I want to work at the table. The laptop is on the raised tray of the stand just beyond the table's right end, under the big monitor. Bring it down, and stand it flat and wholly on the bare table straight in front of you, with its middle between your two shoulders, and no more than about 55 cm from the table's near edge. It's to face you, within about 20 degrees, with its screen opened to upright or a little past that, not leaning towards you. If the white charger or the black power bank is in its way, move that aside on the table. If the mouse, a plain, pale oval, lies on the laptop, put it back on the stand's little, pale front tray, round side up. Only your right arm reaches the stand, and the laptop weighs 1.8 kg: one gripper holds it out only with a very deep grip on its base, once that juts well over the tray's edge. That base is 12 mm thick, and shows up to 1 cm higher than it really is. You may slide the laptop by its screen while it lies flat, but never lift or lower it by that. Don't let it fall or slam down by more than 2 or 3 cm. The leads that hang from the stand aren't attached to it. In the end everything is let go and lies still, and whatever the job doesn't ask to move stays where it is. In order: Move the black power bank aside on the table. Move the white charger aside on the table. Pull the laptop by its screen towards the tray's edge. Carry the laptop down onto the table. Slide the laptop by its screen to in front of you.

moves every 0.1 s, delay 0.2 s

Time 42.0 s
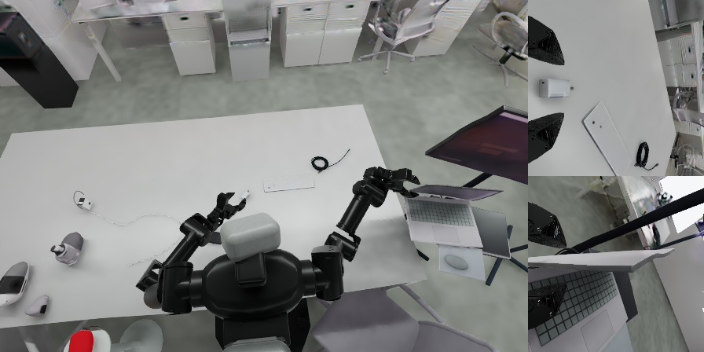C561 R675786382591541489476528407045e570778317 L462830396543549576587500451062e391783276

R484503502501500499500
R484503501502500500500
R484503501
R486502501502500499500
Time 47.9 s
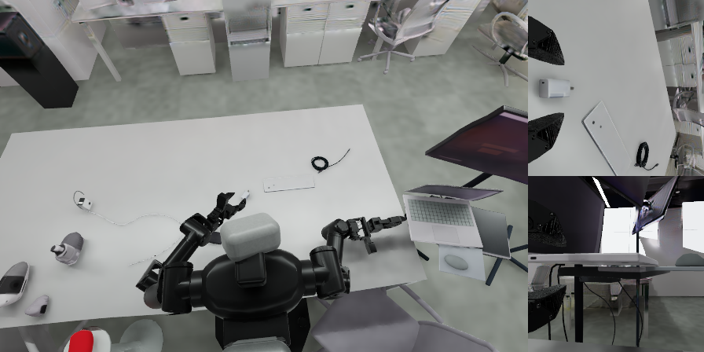C561 R667817355599500515500600500049e564791284 L462830396543549576587500451062e391783276

R516500501e517494504
R515497502
R509499501
R510499500499501500494
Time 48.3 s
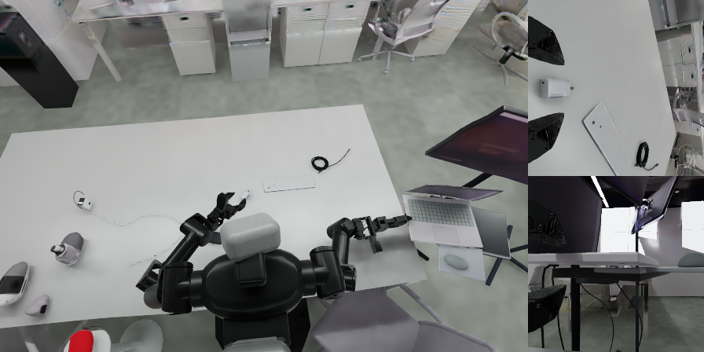C561 R673817356599500515500600500049e569790286 L462830396543549576587500451062e391783276

R513500501500501500494
R516500502
R516500500
R516499500
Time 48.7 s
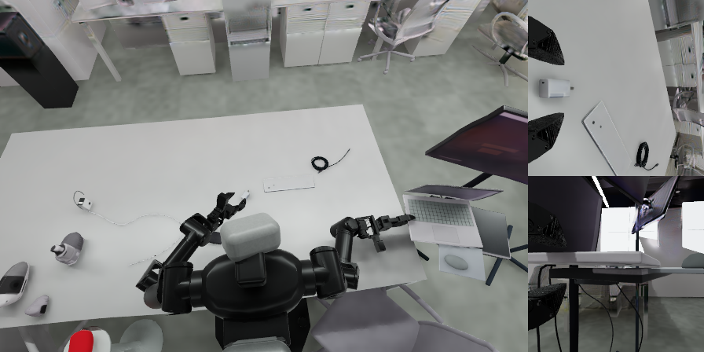C561 R678817357599500515500600500044e571788288 L462830396543549576587500451062e391783276

R514499500
R513499500
R509499500e508496501
R508499500
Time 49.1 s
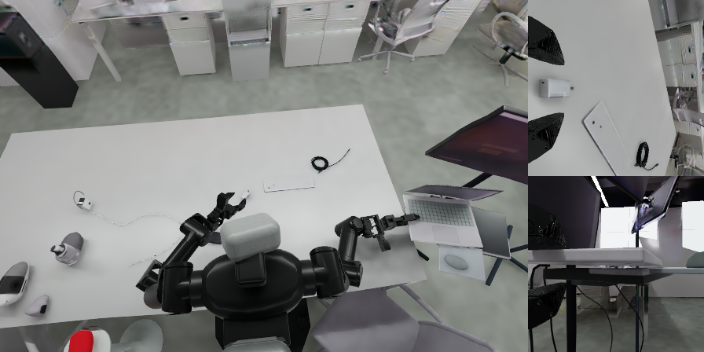C561 R683817358599500514500600500044e574787290 L462830396543549576587500451062e391783276

R508499501
R509500500
R509499500
R508499500
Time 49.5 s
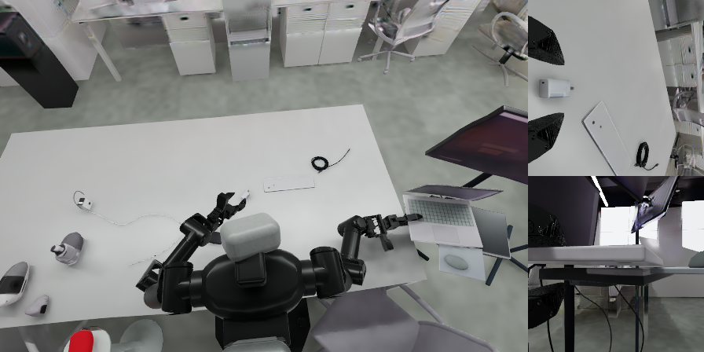C561 R686817358599500514500600500044e576786291 L462830396543549576587500451062e391783276

R507500500
R507499500
R506499500
R506499500
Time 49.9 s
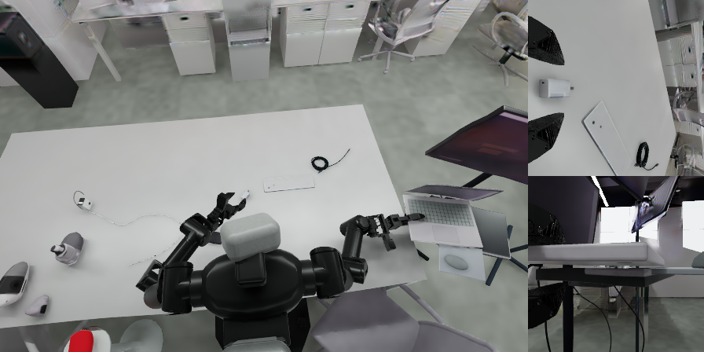C561 R689817358599500514500600500044e577785293 L462830396543549576587500451062e391783276

R505500499
R506499499
R506499500
R506499500
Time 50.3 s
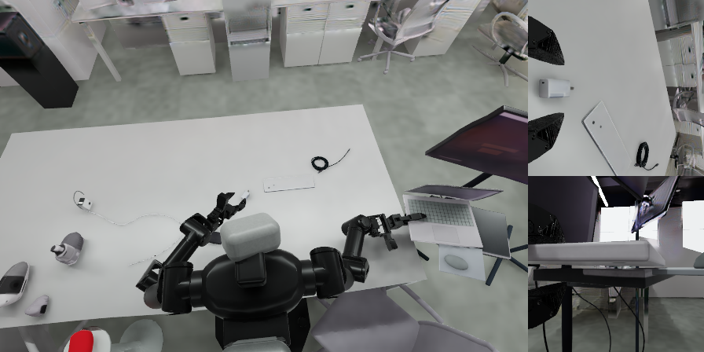C561 R691817359599500514500600500044e578784294 L462830396543549576587500451062e391783276

R505500500
R505500499
R506499499
R506499499
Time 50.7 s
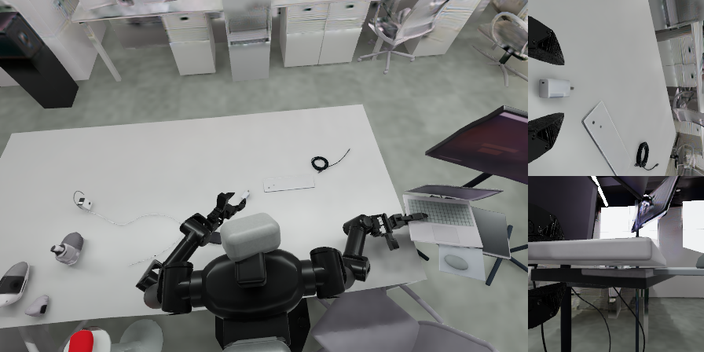C561 R692817359599500514500600500044e579784295 L462830396543549576587500451062e391783276

R504499500
R502500500500500500460
R501500500500500500460
R501499499500500500466
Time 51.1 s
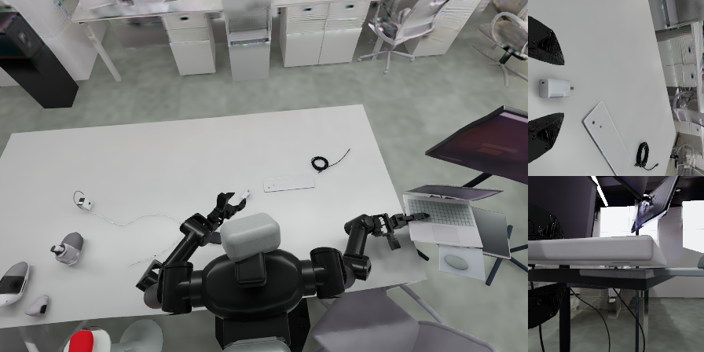C561 R694817359599500514500600500034e580783295 L462830396543549576587500451062e391783276

R501499499500500500485
R501500499500500500489
R501500499500500500489
R501499499500500500489
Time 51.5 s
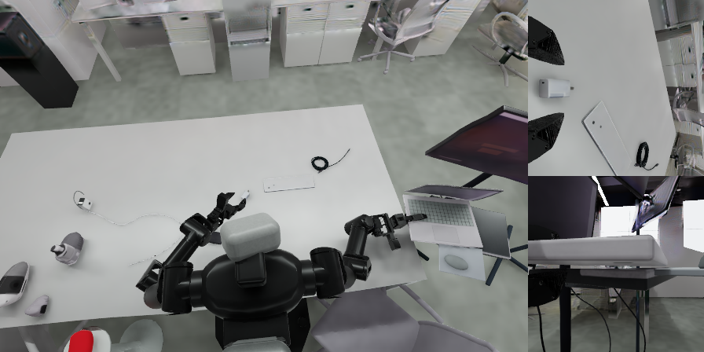C561 R694817359599500515500600500012e580783295 L462830396543549576587500451062e391783276

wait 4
R501495499
R501490499
R498486498
R496483498500501497490
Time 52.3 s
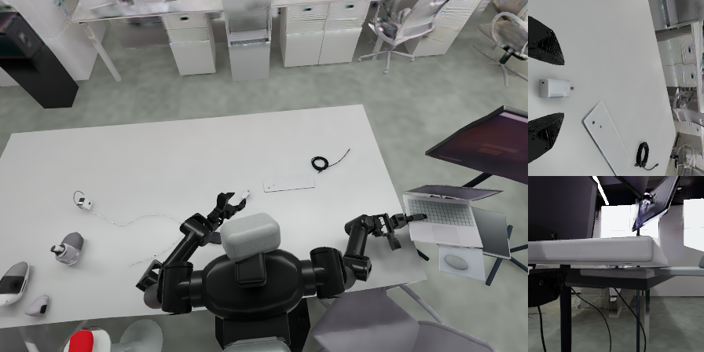C561 R694817359599502515498600500012e580783294 L462830396543549576587500451062e391783276

R492481498500500495490
R489479499500499495490
R493479502500499495490
R499480505501499495490
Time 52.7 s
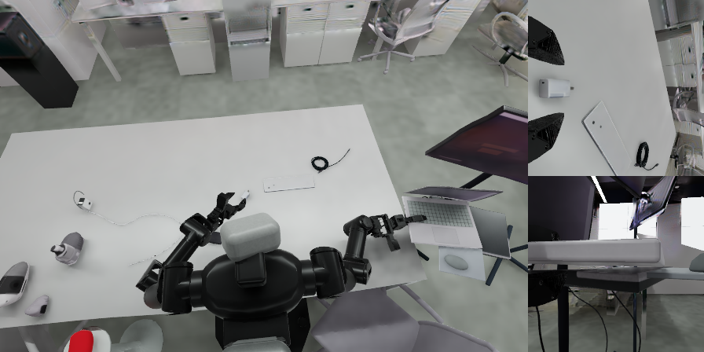C561 R691816356599503513497600499012e580784291 L462830396543549576587500451062e391783276

R501481506501499495490
R501481506501499495490
R501481506501499495490
R501481506501499495490
R502482505501499495490
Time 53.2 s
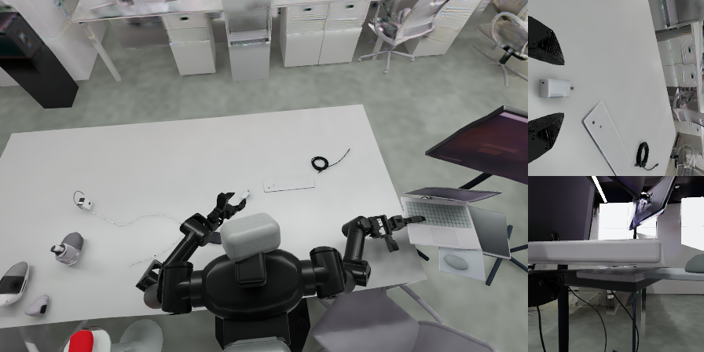C561 R690815356599503513498600499012e579785290 L462830396543549576587500451062e391783276

R502486504501500496490
R502489502
R502494501
R502497499
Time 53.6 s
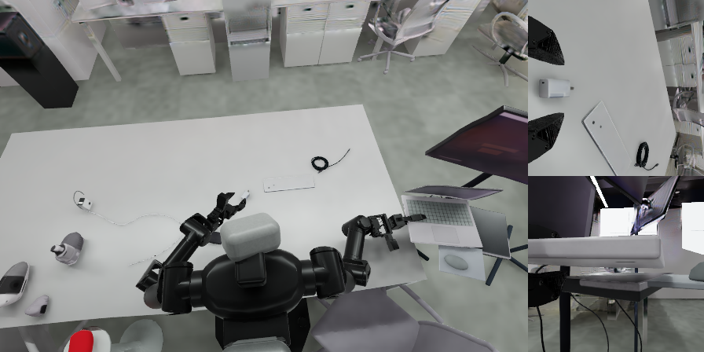C561 R690812357599499514501600500012e579785290 L462830396543549576587500451062e391783276

R501498499
hold
hold
hold
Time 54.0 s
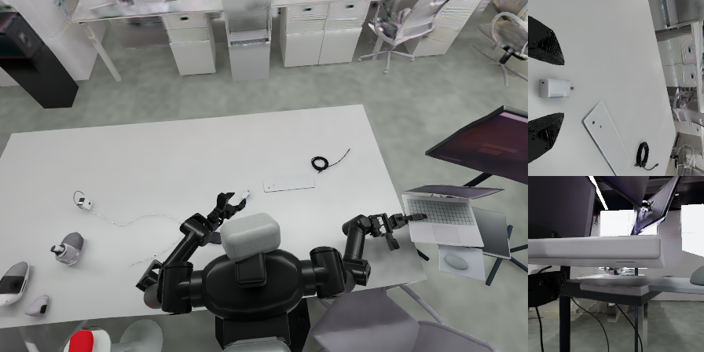C561 R690811357599498514502600501012e579785290 L462830396543549576587500451062e391783276

hold
R494500499 L503500497500501500500
R488499499 L507501495501502500500
R484500500 L509501493
R482503502 L509502492501502501500
R482504501 L510501493502502501500
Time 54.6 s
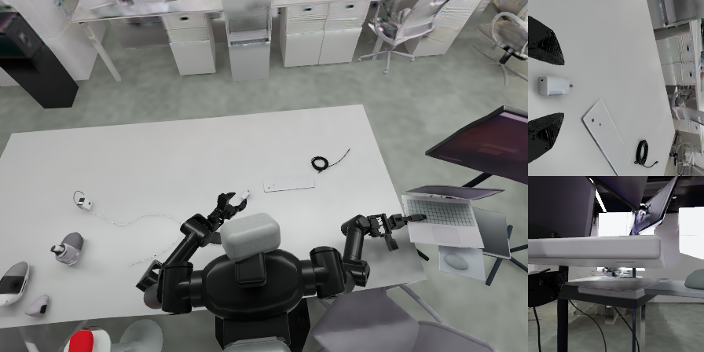C561 R687810356599497513503600501012e578786289 L464831395544549576587500450062e392783275

R483503500 L510501493
R483503501499498501490 L510501493501502500500
R483503502 L510500494502503500500
R482503501 L509501493
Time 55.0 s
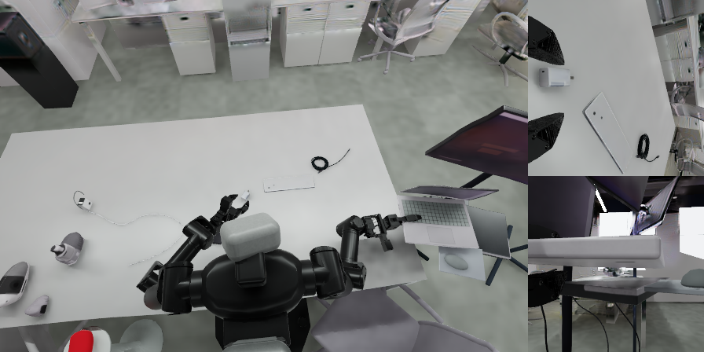C561 R681810356599497514503600500012e575787286 L468831392545548576585502448062e392783274

R482503500500498501490 L508502493501502500500
R487503500 L507501495
R487503501500497501490 L506501495
R485503500500497502490 L507501495501501500500
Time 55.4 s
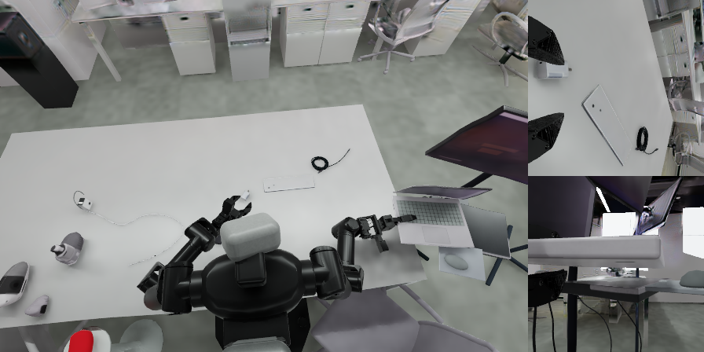C561 R676810356599497516503600500012e573788282 L471831391547546575584503446062e392783274

R483504501500496502490 L508500495501502500500
R483504501500495501490 L508501494501502501500
R483504501499495501490 L507501495
R482503501499496501490 L508500495501502500500
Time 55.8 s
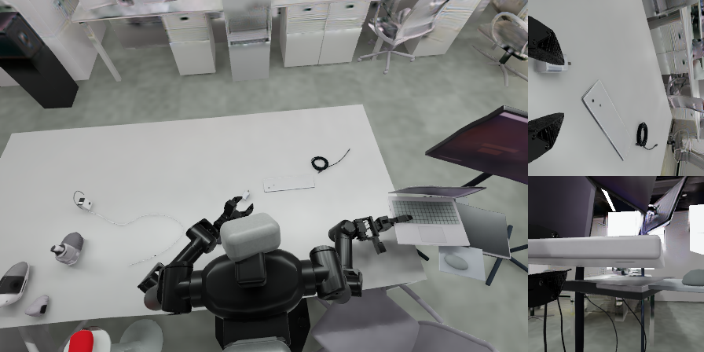C561 R670810356598498521502600500012e572789278 L473831389548545575583505445062e393784273

R484503501500497501490 L507500495
R485503500500496502490 L506501495501501500500
R484504500500495502490 L506501495502501500500
R483503500499495501490 L508501494
